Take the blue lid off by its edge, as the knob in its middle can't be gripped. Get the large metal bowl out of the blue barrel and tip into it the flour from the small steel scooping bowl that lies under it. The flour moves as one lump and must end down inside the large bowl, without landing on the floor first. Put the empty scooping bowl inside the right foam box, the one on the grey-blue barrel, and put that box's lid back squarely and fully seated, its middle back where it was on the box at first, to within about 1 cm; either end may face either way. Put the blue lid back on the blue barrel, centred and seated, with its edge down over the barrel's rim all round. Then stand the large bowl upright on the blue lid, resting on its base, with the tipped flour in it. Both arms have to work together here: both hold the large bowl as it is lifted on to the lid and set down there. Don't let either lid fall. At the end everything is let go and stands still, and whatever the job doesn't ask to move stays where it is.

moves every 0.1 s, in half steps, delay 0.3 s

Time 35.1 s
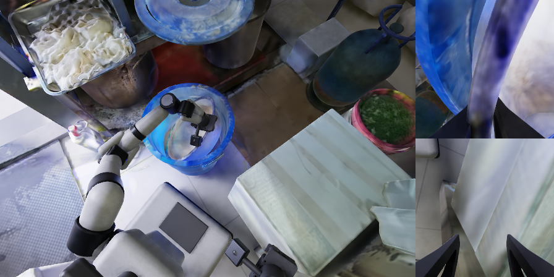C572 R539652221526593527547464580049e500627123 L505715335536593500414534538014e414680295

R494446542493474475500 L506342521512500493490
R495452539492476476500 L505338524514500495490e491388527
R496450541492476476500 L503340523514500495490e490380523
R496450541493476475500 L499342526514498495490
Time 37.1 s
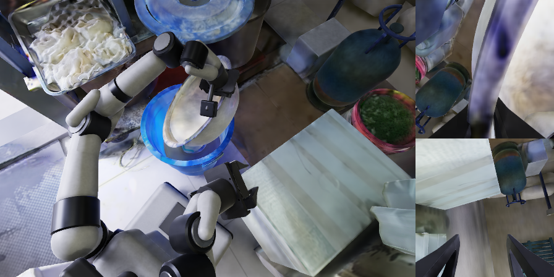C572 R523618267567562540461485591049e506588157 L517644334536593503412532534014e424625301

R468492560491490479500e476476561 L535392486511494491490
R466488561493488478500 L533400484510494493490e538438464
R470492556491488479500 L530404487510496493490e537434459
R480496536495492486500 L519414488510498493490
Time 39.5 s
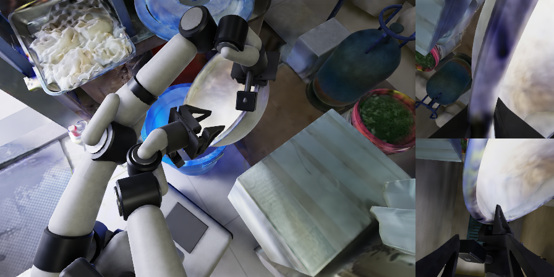C572 R505613298577542549441514580049e496578188 L535618328537592509410533530014e449602283

L500508503
hold
hold
hold
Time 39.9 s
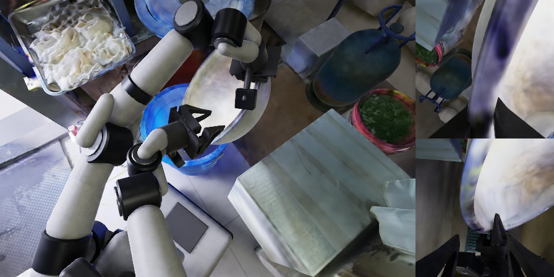C572 R505613298577541549441514580049e496578188 L534616328538592510411533530014e448601282

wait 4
R518508507
R535516513501496502500
R546524518501494502500
R548524516501494502500
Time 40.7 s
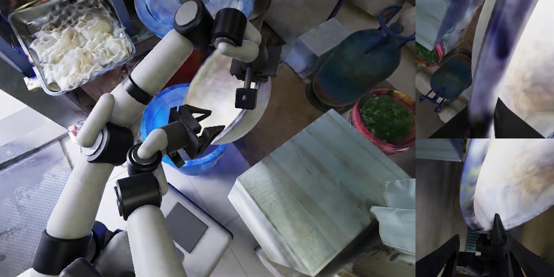C572 R506613298577541549441514580049e497578188 L535615328538592510411534530014e448601282

R539520515
R533516513501496502500
R527514512
R519506505
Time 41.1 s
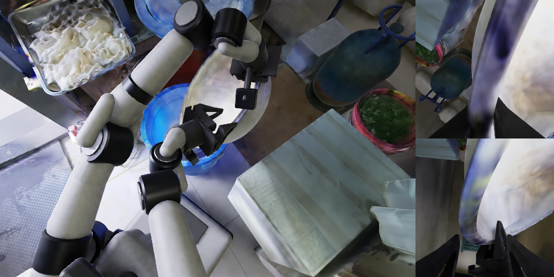C572 R514617302575541552438514577049e500579189 L535615328538592510411534530014e448601282

R516506505502498503500
R515504506
R519508505
R514508505
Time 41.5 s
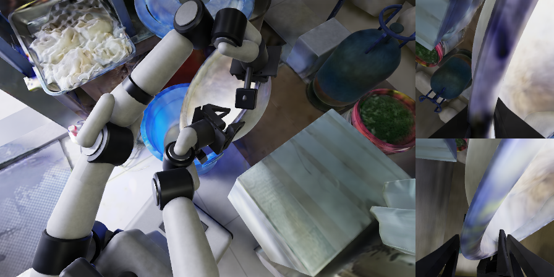C572 R518619304574540554436514576049e502580189 L535615328538592510411534530014e448601282

R512504506503498500500
R512504506
R514506505
R510504503
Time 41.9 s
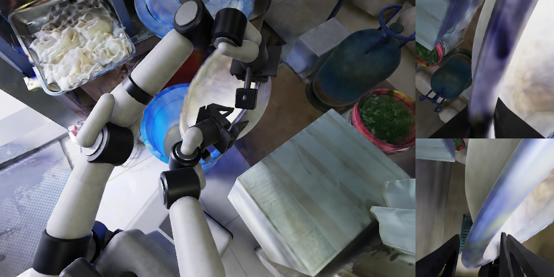C572 R520620305573540555436513576049e503580190 L535615328538592510411534530014e448601282

R507502502501500502481
R504500502501498502481
R504500502500500500490
R504500499
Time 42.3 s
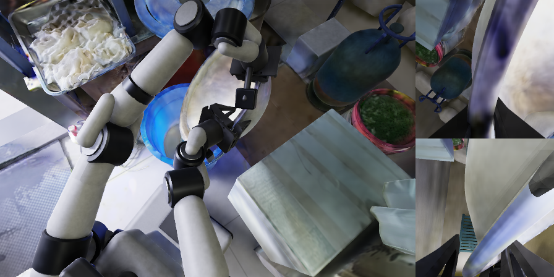C572 R521621305573540556435513575041e504581190 L535615328538592510411534530014e448601282

hold
hold
R500502500500500500479
R500502500500500500479
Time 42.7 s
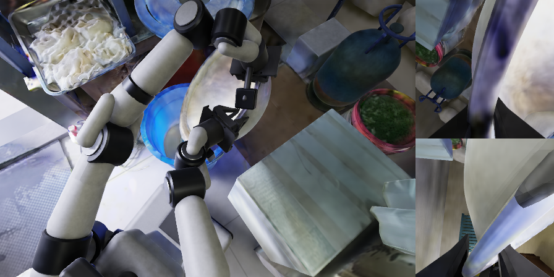C572 R522621305573540556435512575029e504581190 L535615328538592510411534530014e448601282

R500502500500500500490
hold
hold
hold
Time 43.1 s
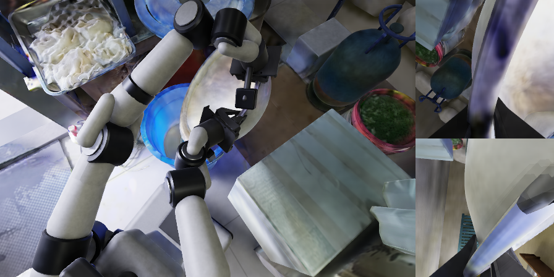C572 R522621305573540556435512575014e504581190 L535615328538592510411534530014e448601282

R500500500500500500487
hold
hold
hold
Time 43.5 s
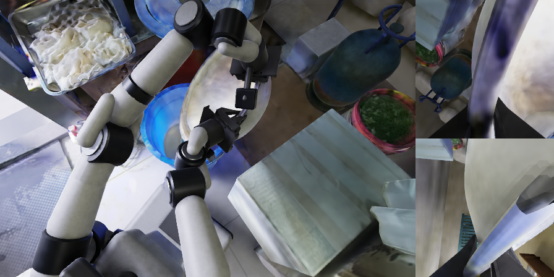C572 R522621305573540556435512575014e504581190 L535615328538592510411534530014e448601282

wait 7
R493510488492496503490 L490518493492496503490
R486520475485492507490 L479536483485492507490
R482524466480490507490 L472548473478490507490
R479524466479490509490 L465546471479490506490
R486512478486494505490 L472522483487492503490
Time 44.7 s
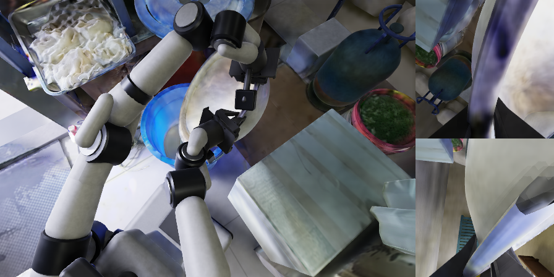C572 R521624303570545555433515573014e505581189 L533620327535593506409533526014e445601283

R485510481489494506490 L473522485487492503490
R483516475485492507490 L472532476482492503490
R480526467480490507490 L465552471476490505490
R478526471480490507490 L467558473476490505490
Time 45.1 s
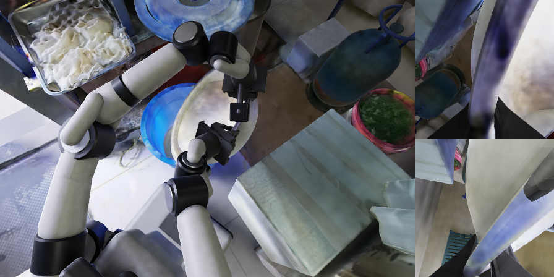C572 R517630298565555552428521567014e506581185 L528629322531595498406531517014e436601285

R481524475482490506490 L465556477476490505490
R481524475483490508490 L465556477475490507490
R488512484489494506490 L476538485482492503490
R489512486489496506490 L476540485482492503490
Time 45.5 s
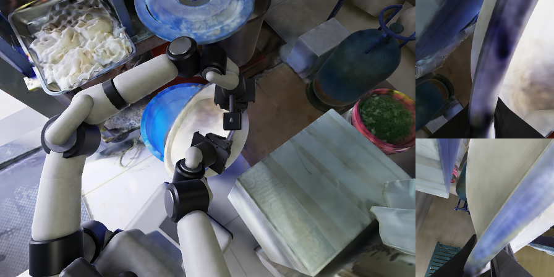C572 R513637291558566547423527557014e507581184 L522640316527595486404528506014e429601285

R486512485491494504490 L477544483482494503490
R486512485491494504490 L474548482481492505490
R490508490492496503490 L479540489484492505490
R494504492494496502490 L484534492485494504490
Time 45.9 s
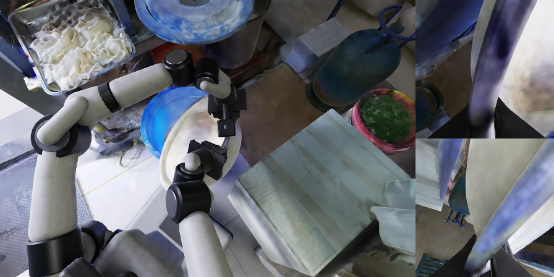C572 R509643287553574542419529551014e508582184 L517648312525594478403525499014e424602286

R496500495496498501490 L485530494487496503490
R496498498498498501490 L485530494487496503490
R496496498498498501490 L485528497488496504490
R496494498 L488526497490496503490
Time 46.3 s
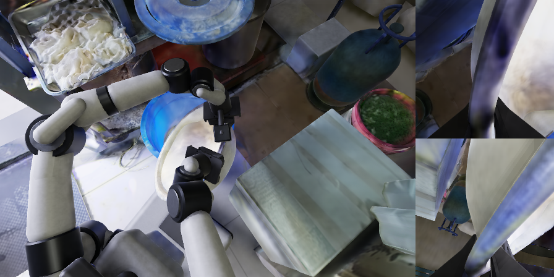C572 R508646284550577539417530546014e508582184 L515653309524593473403523495014e421603286

R499494498500498500490 L489526496490496503490
R499496498498498501490 L488526497490496503490
R499494498 L488526497490496503490
R497492500500500500490 L489524499490496503490
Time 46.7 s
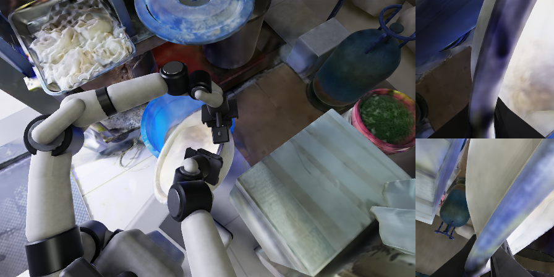C572 R506648283548579538416530545014e509582184 L513656308523593471403522493014e420603286

R500490503 L492520499491498502490
R502488503 L493518500491498502490
R502488503 L493516500491498502490
R502488503 L493516500491498502490
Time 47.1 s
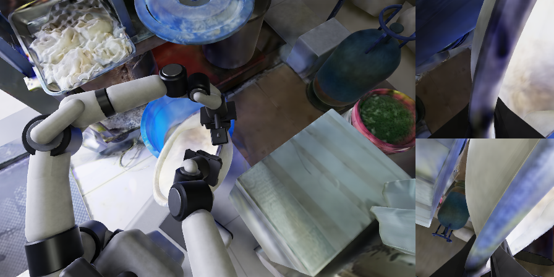C572 R506649283547580537415529543014e509582185 L512657307523593470403521492014e419603286

R502486503 L494516499491498502490
R504488505 L494514499e504500499
R504486505 L496512501
R505486506 L498510504
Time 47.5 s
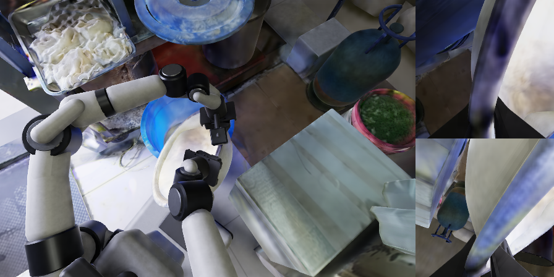C572 R506650282547581536415530543014e509582185 L512658307523592468403522491014e419604286

R505486506 L498508504
R504486505 L498508504
R504486505 L497508502
R504488505 L495508504
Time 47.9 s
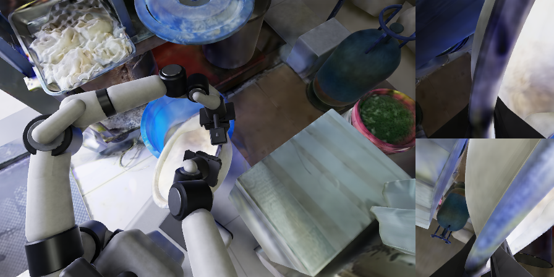C572 R506650282546581536415530543014e509582185 L512658307523591466403521491014e419604286

R501488504 L495508504
R501490504 L497506502
R502492503 L498506501
R502492503 L497506500
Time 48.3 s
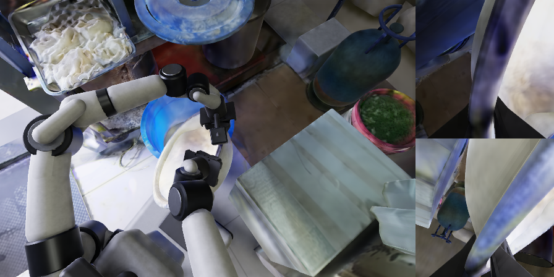C572 R506649282547581536415530543014e509582185 L512657307524591466403522491014e419603286

R501494502 L497506500501500502515
R500494503 L497504500501500502515
R500494503 L497506500500500500513
hold
R500500500500500500490 L500500500
R500500500 L500500500
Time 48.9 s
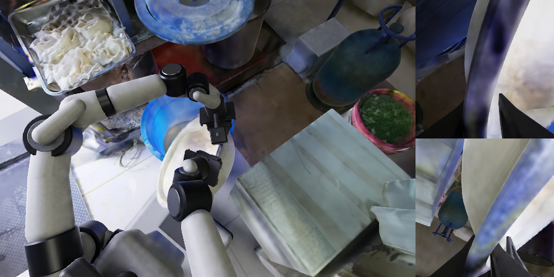C572 R506649282548580537415531543014e509582185 L512657307523591467403521491028e419603286

hold
hold
hold
hold
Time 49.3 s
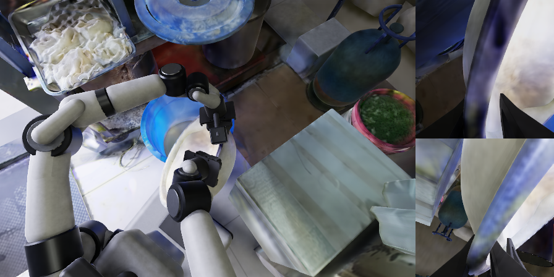C572 R506649282548580537415532542013e509582185 L512657307524591467403522490028e419603286

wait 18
L496484505500500503522
L493470510498500501522
L489444519499500498513
L490424523
L492440519
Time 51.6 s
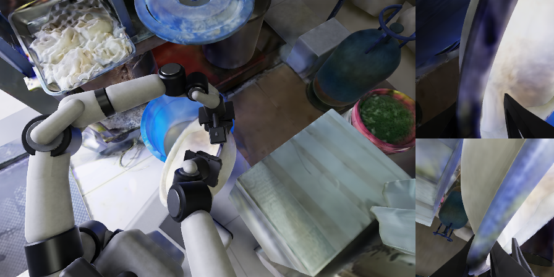C572 R506649282548580537415531543013e509582184 L510657308521592467402519491048e419603285

L477458523500494490505
L459466532501492484505
L457470533502490486500
R498500501 L459486529503488480507
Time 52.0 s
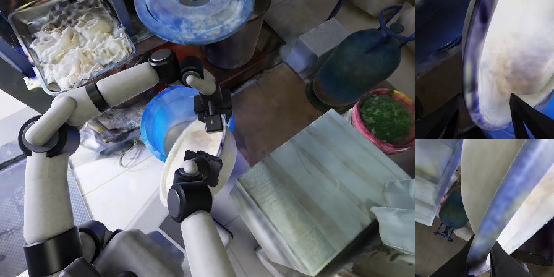C572 R506649282548580537415531543013e509582184 L507647312523592467403521491051e416602285

R500500503 L454502522503490475507
R502500503 L442510529503488475500
R514496512500504500490 L438520535505484474505
R524494522500508500490 L443528528505484474505
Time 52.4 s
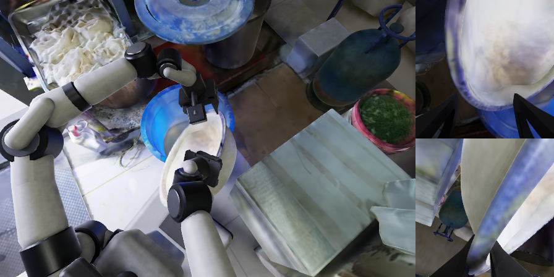C572 R506649282548580536415531543013e509582185 L498646317536588470407533486060e407602282

R528492524500510500490 L452534516505488476500
R533492527500514500490 L460538513505488476500e445522484
R537492532500516500490 L465546507503486475500e448524484
R541494537501516502490 L464560505502486476500
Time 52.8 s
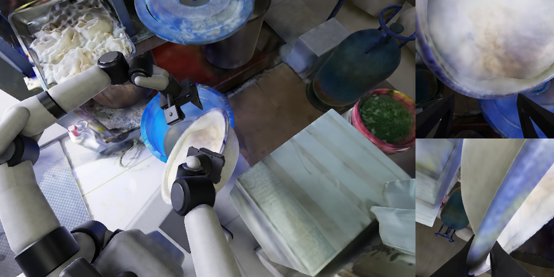C572 R510648285550580534417532546013e510583188 L486652324553582478415549478064e394604277

R524494525501510502490 L475534507501490484500
R525492526501512502490 L481534505501492484500
R531492534500514500490 L482540503503492478500
R541492544501516502490 L476558501503490475500
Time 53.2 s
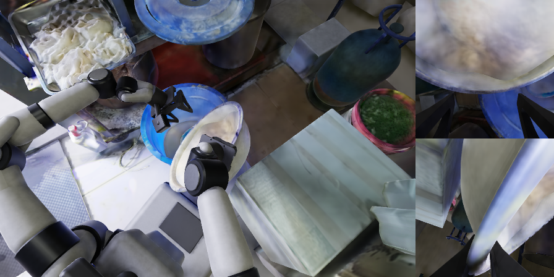C572 R518647291553580529423532555013e511584194 L478664325565574484425560472064e386608274

R531492527502510499490 L478546504499490486500
R529490525499512498490 L489538506499494483500
R527492532497512500490 L497538510501494474500
R530492540501514502490 L493552510497492477500
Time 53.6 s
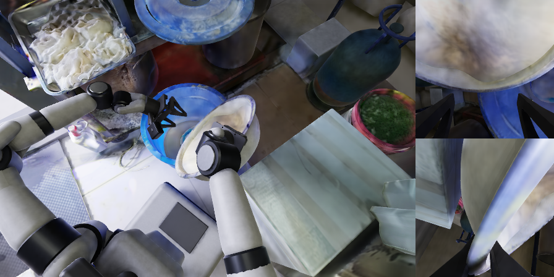C572 R526645297556579524428531563013e513586201 L474675324575566489435569468064e384611274

R519492525503508500490 L490546507496494488500
R513490520502506499490 L499526511499494488500
R512494519499506498490 L504520509499496486500e502522519
R510494520500506500490 L504522512497496487500e500524520
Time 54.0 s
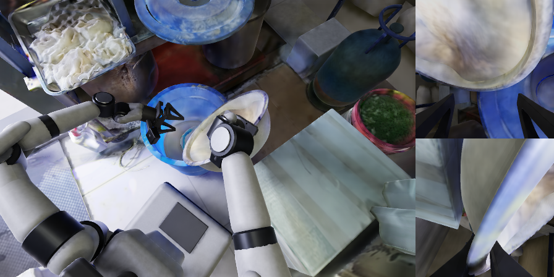C572 R532644303557580519434531569013e514588207 L472684325583555492446577466064e384614277

R508492517500504500490 L498528507496496491500
R503492513500502500490 L496522505498496491500
R501492512499502498490 L500510507500498493500
R500492510 L502508509500498493500
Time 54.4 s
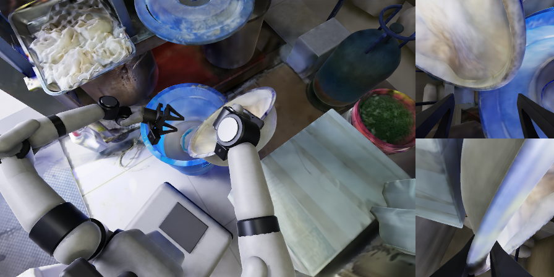C572 R536644306558580516438531572013e514590211 L473687327588548493453581465064e384618280

R499492508500500497490 L503508510500498493500
R500492510502502499490 L503510508500498493500
R500492510 L503508508500498493500
R499490508e482496506 L503502508
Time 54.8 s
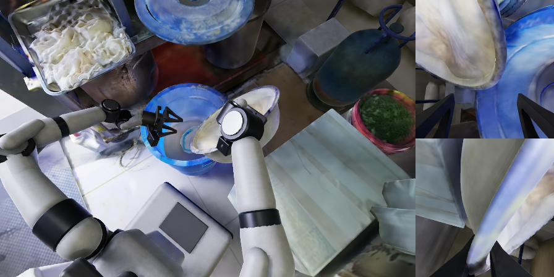C572 R538644308558580514440531573013e514591214 L472690327590544494457583464064e385620281

R495492504e482492503 L505498506
R491492502 L506492508
R488492501 L506492508
R490492500 L504492509
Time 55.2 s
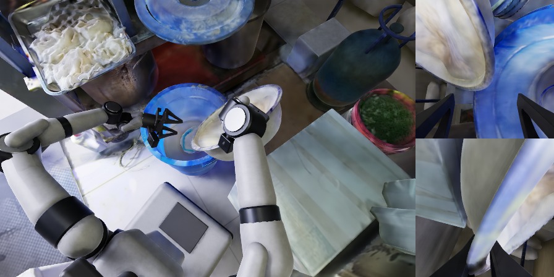C572 R539644309559580513441531575013e514591215 L472692327590542494459583463064e386621283

R490490500 L503494508
R493492500 L504496505
R496498501
hold
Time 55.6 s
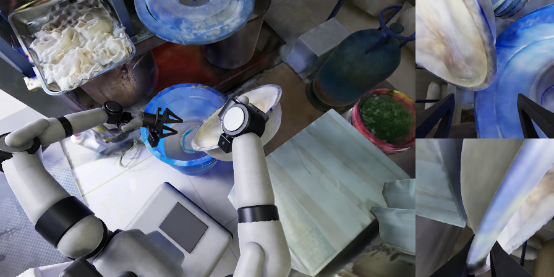C572 R538643309559580514441531574013e513591215 L473691327591542494459584463064e386621283

hold
hold
hold
hold
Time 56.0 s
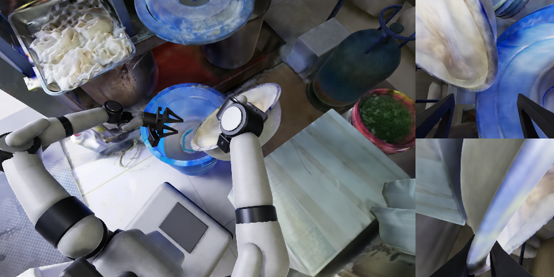C572 R538643309559580514440531574013e512591215 L473691327591541494459584463064e386622283

L517512499499498498500
L534524499498498494500
L545532493497498490500
L547534492497498490500
L545534493498500494500
L546530495499500496500e507544522
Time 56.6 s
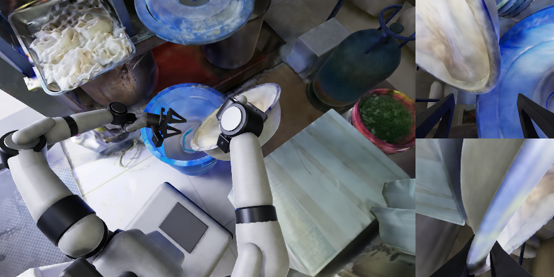C572 R538643309559580514440531574013e512591215 L478694328593537496464585462064e388625286

L545524496e501542517
L533528484
L522530486
L518514494
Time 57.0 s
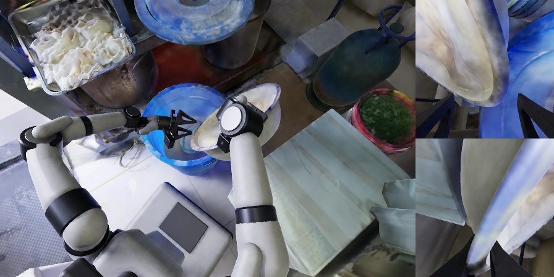C572 R538643309559580514440531574013e512591215 L489697329595531497471588462064e392631291

L516510495
L513510500e495520504
L514510499e492524503
L511512489
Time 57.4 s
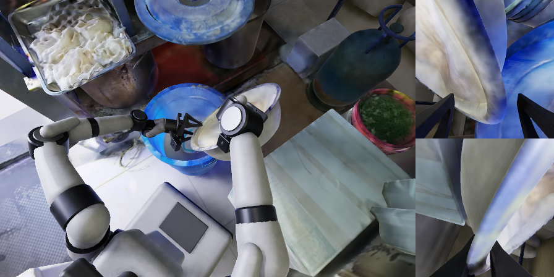C572 R538643309559580514440531574013e512591215 L492701327595532496469587461064e393635293

L503520490
L508514494
L511508494
L510508493
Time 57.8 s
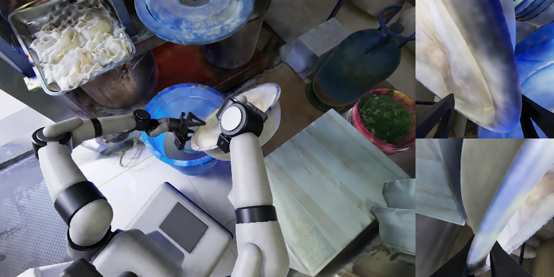C572 R538643309559580514440531574013e512591215 L495702328595532497470587461064e393638293

L504506495498502501466e493514500
L501506494498502501466e492512499
L498508491500502503479
L495506494
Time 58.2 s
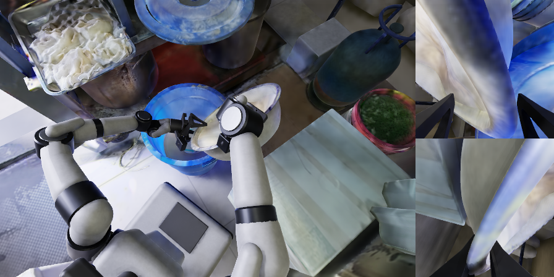C572 R538643309559580514440531574013e512591215 L497703328595532497469587460051e393639294

hold
hold
hold
hold
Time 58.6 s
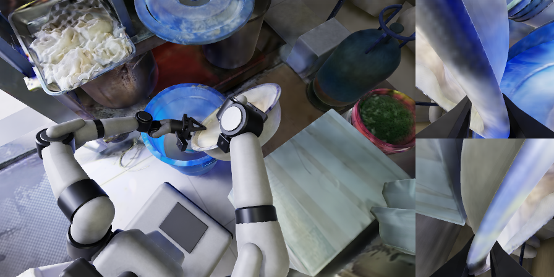C572 R538643309559580514440531574013e512591215 L497704327595532496469586460029e393641294

L500500500500500500480
L500500500500500500480
L500502500500500500490
L500500500499500498495
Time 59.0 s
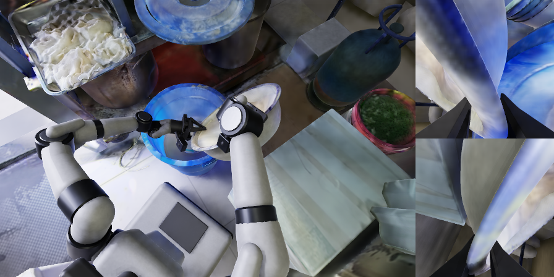C572 R538643309559580514440531574013e512591215 L497704327594533496468586460019e392641294

L500500500499500498495
L500500500500500500495
L502500499500500500486
hold
hold
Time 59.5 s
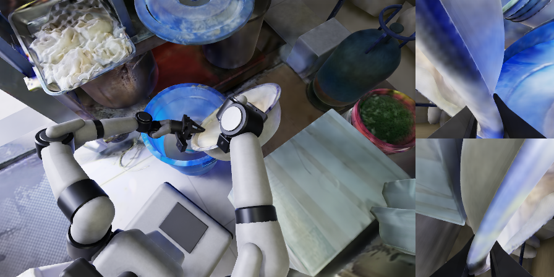C572 R538643309559580514440531574013e512591215 L497704326594534496468586460015e392641294

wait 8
R514490489507504502490 L510482510504504502490
R527480479511508504490 L521464517511508504490
R541468474515512506490 L531444524516510505490
R541458474518512507490 L536436528518510504490
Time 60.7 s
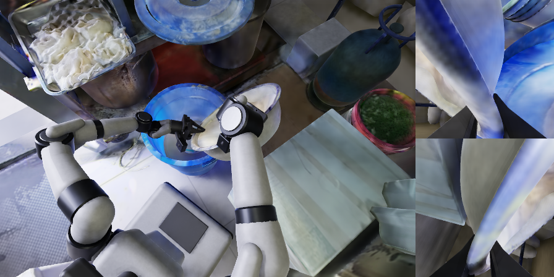C572 R538643308559580514441530574014e513590213 L497704326594534495467586461015e393640294

R542460473518512507490 L537432529519510505490
R541466471519512508490 L537432529519512508490
R541466471520512507490 L539432528519512508490e513498510
R539464475519512505490 L540430530519512505490e516500511
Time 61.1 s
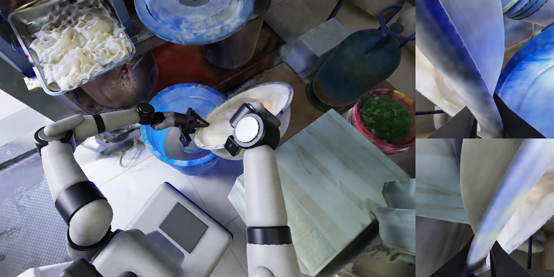C572 R545637304556581518445520581013e515588207 L503694331592539492460588472015e395638295

R525472481512508503490 L527450522514506502490
R524478482512508506490 L527452519514508505490
R527478482516510508490 L532440526518510507490
R531470484519510508490 L534430532519508505490
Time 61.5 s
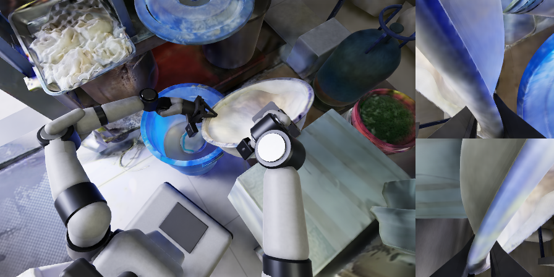C572 R553631299554581523451508587013e517587199 L510683335589544489455588485015e399637297

R530468480518510507490 L539426525520508503490
R530472477519510508490 L540426522519510505490
R530472477520512510490 L539422525522512506490e544500514
R519478485515508506490 L527440519517506502490e527504509
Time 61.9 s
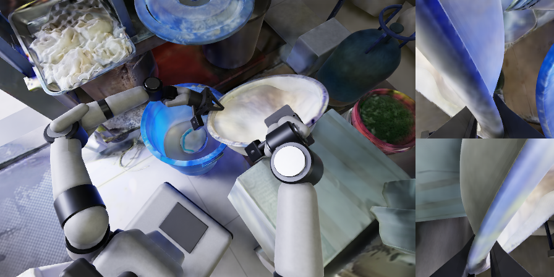C572 R558627295552581527457498590013e518587194 L516674338586550488450586496015e404636299

R517484472516508505490 L529446505517508502490
R518494458519510508490 L534446494519512508490
R528488448523512510490 L542428493523512507490
R524480439525512506490 L544420482525512503490
